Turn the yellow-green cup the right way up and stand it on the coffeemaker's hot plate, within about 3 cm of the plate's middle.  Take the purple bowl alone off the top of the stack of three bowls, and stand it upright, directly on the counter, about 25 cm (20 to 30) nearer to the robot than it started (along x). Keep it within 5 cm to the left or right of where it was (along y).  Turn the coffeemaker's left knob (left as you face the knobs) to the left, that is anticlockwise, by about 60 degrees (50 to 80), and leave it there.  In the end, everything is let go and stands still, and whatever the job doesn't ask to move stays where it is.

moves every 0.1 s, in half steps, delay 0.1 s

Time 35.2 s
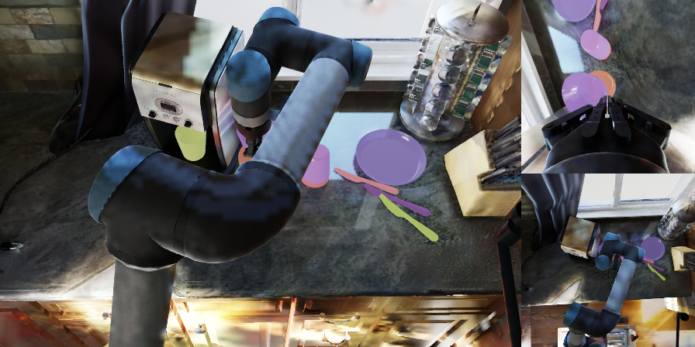C555 R498706419505597525479525406003

hold
hold
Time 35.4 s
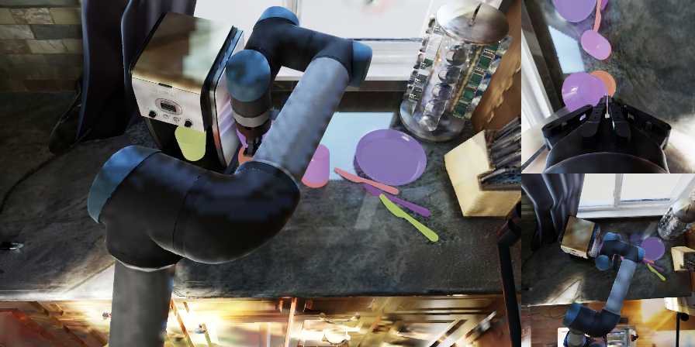C555 R498706419505597525479525406003

hold
R502506496
R509510479
R517520455
R525532424
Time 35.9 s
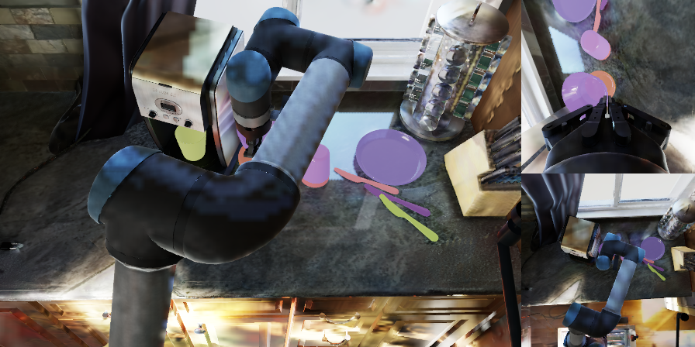C555 R499706418505597525479525406003

R531544394
R531558364
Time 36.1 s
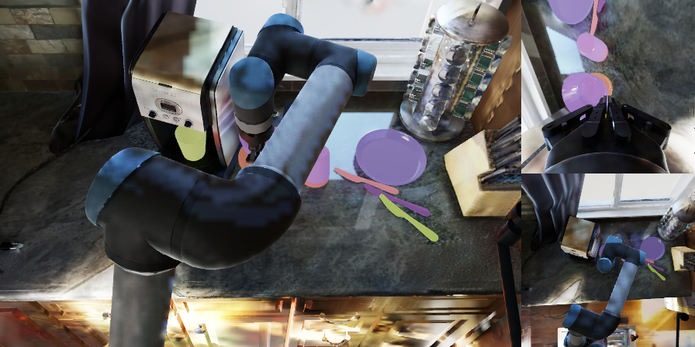C555 R500708413505597525479525406003

R526570338
R514580319
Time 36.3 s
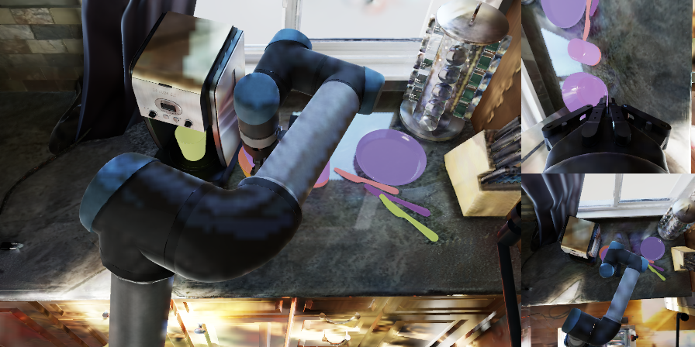C555 R502711407505597525479525406003

R500590306
R485596301
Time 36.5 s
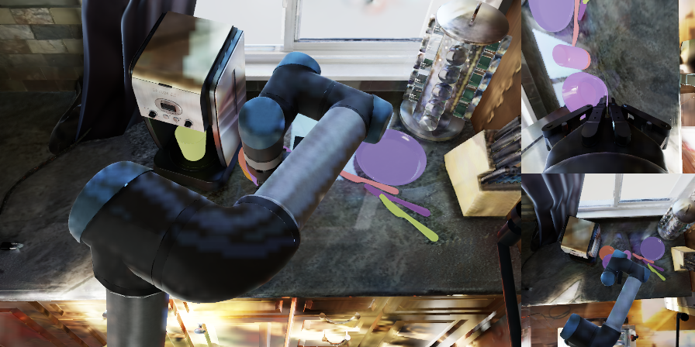C555 R504717394505597525479525406003

R469598304
R458596316
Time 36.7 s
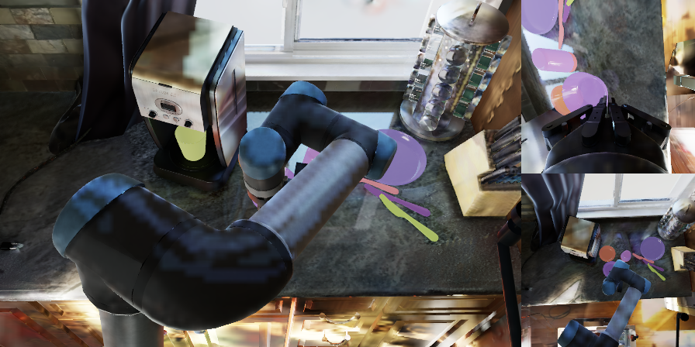C555 R503721384505597525479525406003

R451588337
R451576365
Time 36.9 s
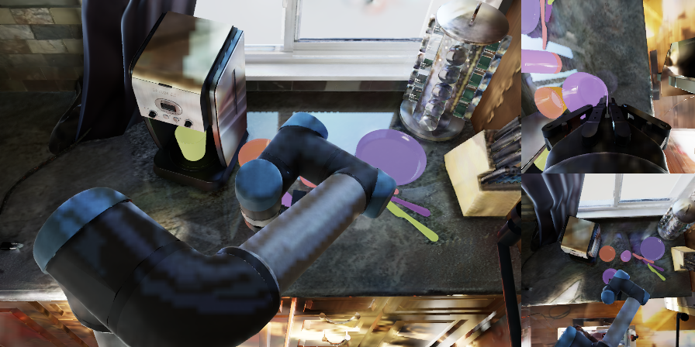C555 R501726373505597525479525406003

R460558400
R472538436
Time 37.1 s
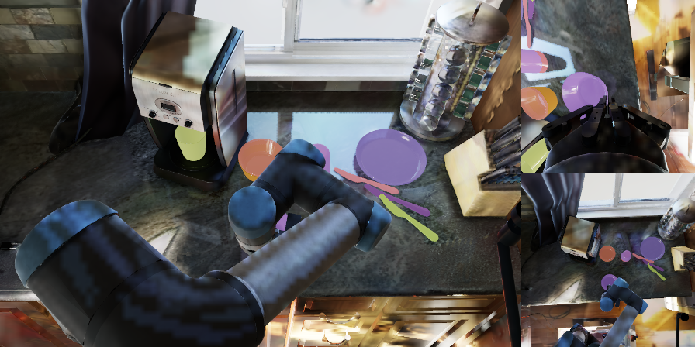C555 R497732363505597525479525406003

R484524463
R491512481
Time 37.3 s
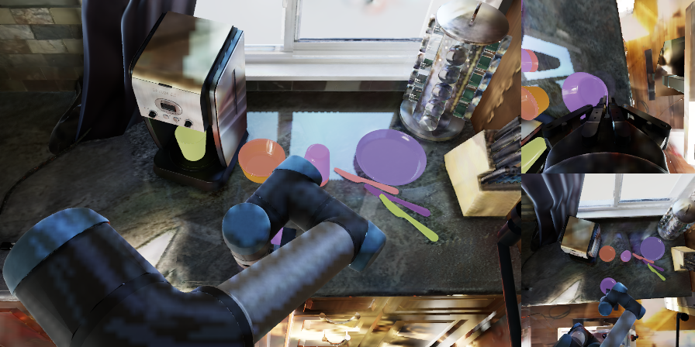C555 R496734360505597525479525406003

R495508490
R498504496
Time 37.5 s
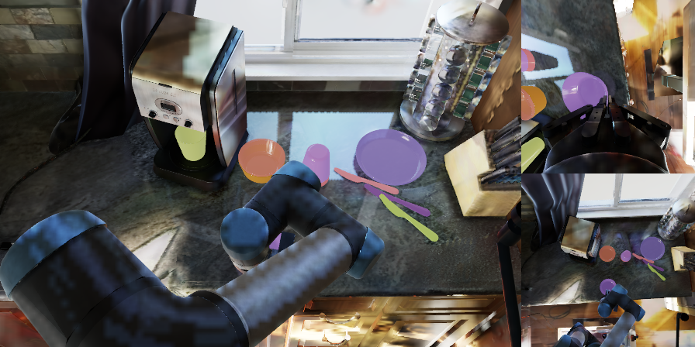C555 R496735358505597525479525406003

R498504498
hold
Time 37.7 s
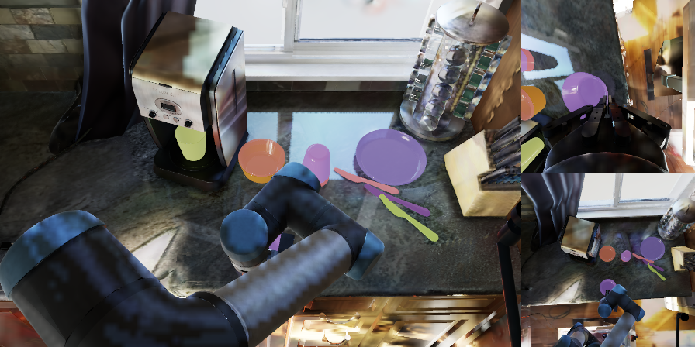C555 R495735358505597525479525406003

hold
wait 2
R500500500500500500540
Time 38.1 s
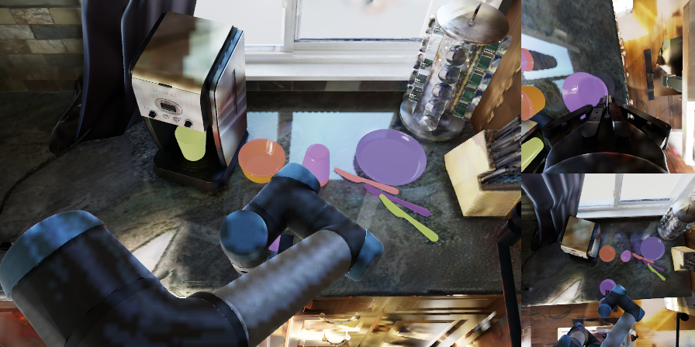C555 R495735358505597525479525406003

R500500500500502500540
R500488500500500500540
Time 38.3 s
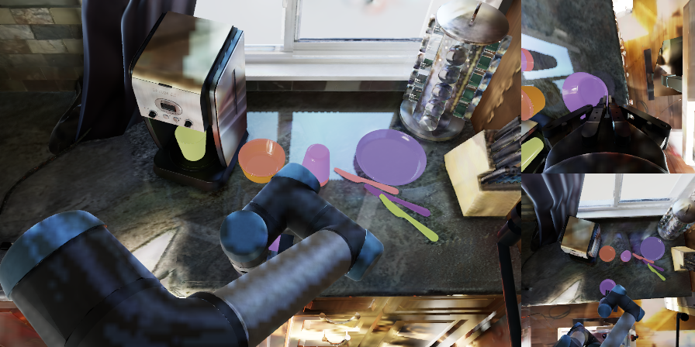C555 R495735358505597525479525406003

R500476500500500500540
R500464500498500500540
